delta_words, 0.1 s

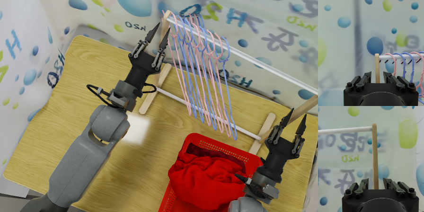R 376 916 259, 47 -13 87, 88 4 -47, 37. L 10 825 468, 47 -22 86, 88 4 -47, 31. Camera 1231, 0 96 30, 100 0 0

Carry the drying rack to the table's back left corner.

R right 7 up 3 away 13 tipaway 0 close 1 L right 7 down 1 away 12 tipaway 0 close 1
